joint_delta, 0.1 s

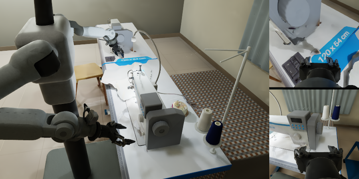R joints 44 -62 -107 137 42 -19 -17, 300 -334 181, 80 22 -56, 26 -97 -2, 89. L joints 50 -21 -14 -57 -96 42 -25, 428 770 39, 35 34 -87, 71 -70 1, 68. Camera 191 -940 857, 17 80 -57, 98 -21 0

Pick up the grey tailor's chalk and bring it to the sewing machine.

L446497555536490501501499
